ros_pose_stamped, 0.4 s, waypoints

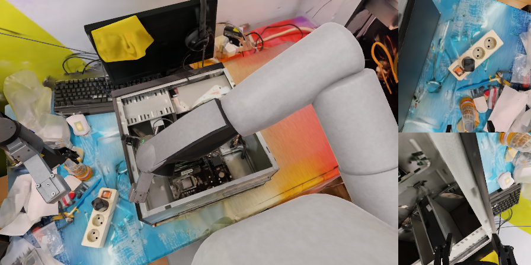R 459 124 210, 64 19 -75, 35 79 50, 62. L 443 337 228, -1 1 -100, -34 94 1, 59. Camera 119 68 832, 42 -18 -89, -39 -92 0
right_pose: {position: {x: 0.4586, y: 0.1243, z: 0.2096}, orientation: {x: 0.257, y: 0.898, z: 0.194, w: 0.299}}
right_gripper: {position: 0.0615}
left_pose: {position: {x: 0.4430, y: 0.3368, z: 0.2283}, orientation: {x: 0.174, y: -0.985, z: -0.004, w: 0.005}}
left_gripper: {position: 0.0594}

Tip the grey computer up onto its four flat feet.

right_pose: {position: {x: 0.4878, y: 0.1565, z: 0.2079}, orientation: {x: 0.271, y: 0.890, z: 0.159, w: 0.331}}
right_gripper: {position: 0.0619}
left_pose: {position: {x: 0.4430, y: 0.3368, z: 0.2283}, orientation: {x: 0.174, y: -0.985, z: -0.003, w: 0.006}}
left_gripper: {position: 0.0603}
